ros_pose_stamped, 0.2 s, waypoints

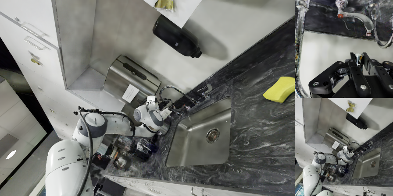R 781 352 200, 80 30 -51, -35 94 0, 22. Camera 125 -447 484, 60 79 -13, 36 -41 -84
pose: {position: {x: 0.7811, y: 0.3522, z: 0.2000}, orientation: {x: -0.155, y: 0.856, z: 0.086, w: 0.486}}
gripper: {position: 0.0223}

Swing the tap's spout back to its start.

pose: {position: {x: 0.7793, y: 0.3535, z: 0.1992}, orientation: {x: -0.157, y: 0.857, z: 0.084, w: 0.483}}
gripper: {position: 0.0451}
